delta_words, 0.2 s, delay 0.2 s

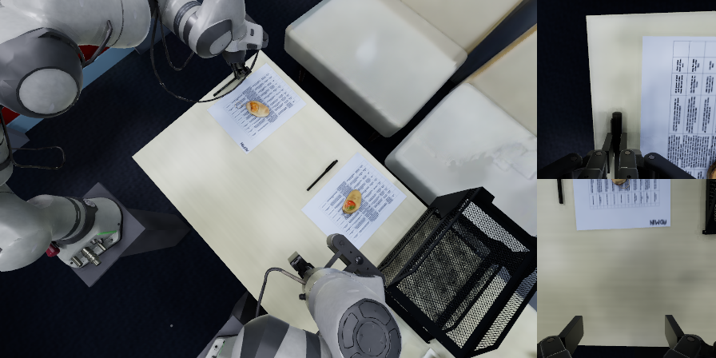R 102 646 -111, 0 100 0, 70 0 -72, 84. L -108 836 539, 0 100 0, 67 0 -74, 11. Camera 852, 0 98 19, 100 0 0

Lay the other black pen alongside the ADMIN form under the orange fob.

R right 0 close 1 L right 2 down 1 away 1 tipaway 0 open 16
